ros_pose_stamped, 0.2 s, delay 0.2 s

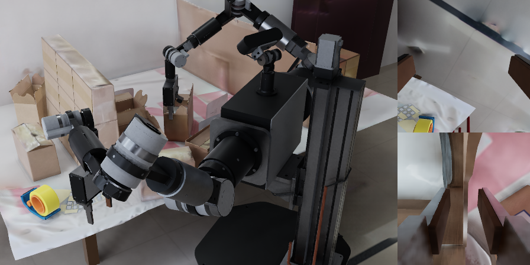R 611 -281 135, 0 1 -100, -38 92 0, 22. L 334 542 294, 0 0 -100, 0 100 0, 74. Base. Head -22 47. Camera -435 1371 1191, 42 -76 -51, -88 -48 0
right_pose: {position: {x: 0.6105, y: -0.2808, z: 0.1354}, orientation: {x: -0.195, y: 0.981, z: 0.002, w: 0.002}}
right_gripper: {position: 0.0221}
left_pose: {position: {x: 0.3340, y: 0.5422, z: 0.2943}, orientation: {x: 0.002, y: -1.000, z: 0.002, w: 0.002}}
left_gripper: {position: 0.0740}
base: {forward: 0.0000, left: 0.0000, turn_left: 0.000}
head: {pan: -0.389, tilt: 0.818}

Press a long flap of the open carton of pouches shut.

right_pose: {position: {x: 0.6095, y: -0.2810, z: 0.1546}, orientation: {x: -0.195, y: 0.981, z: 0.001, w: 0.000}}
right_gripper: {position: 0.0225}
left_pose: {position: {x: 0.3338, y: 0.5424, z: 0.2944}, orientation: {x: 0.002, y: -1.000, z: 0.002, w: 0.002}}
base: {forward: 0.0000, left: -0.0001, turn_left: 0.000}
